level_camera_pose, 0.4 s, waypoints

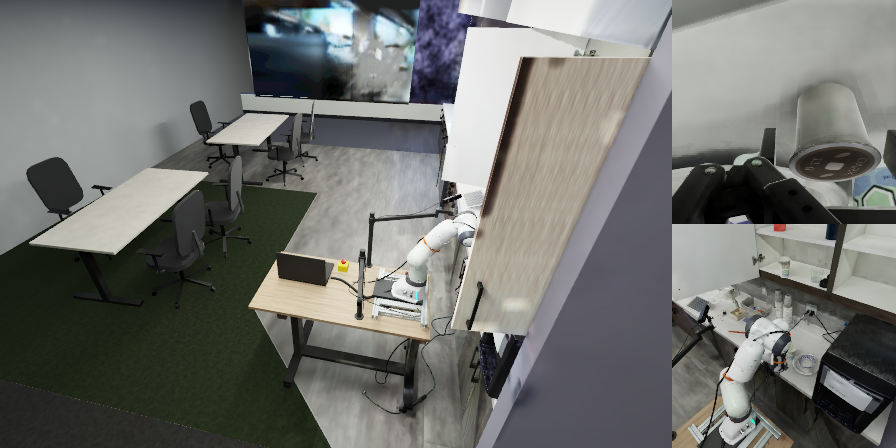R 1011 1611 1595, 49 82 -28, 52 -1 85, 67. Camera 1646, 0 54 84, 100 0 0
R753903649549582472552499585067

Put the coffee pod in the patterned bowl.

R753902649550582470552499585064
